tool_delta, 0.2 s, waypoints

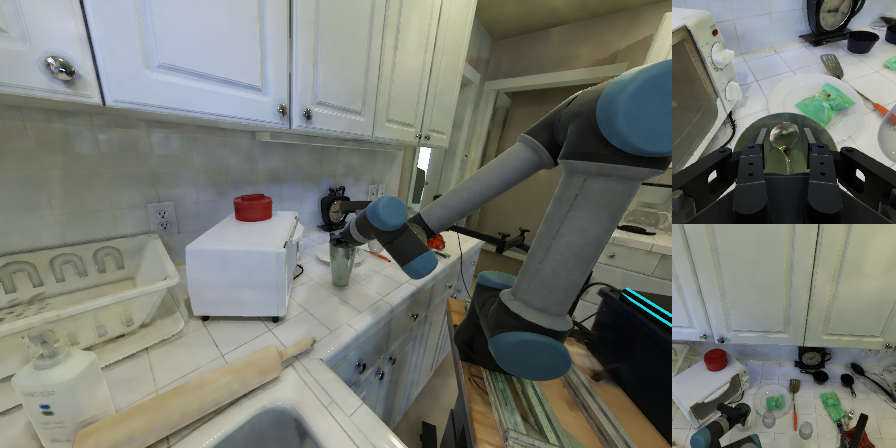R 39 278 684, -27 57 78, 94 0 33, 31. Camera 429, 2 31 95, 100 -6 0

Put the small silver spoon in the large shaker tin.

R503500492500500500507
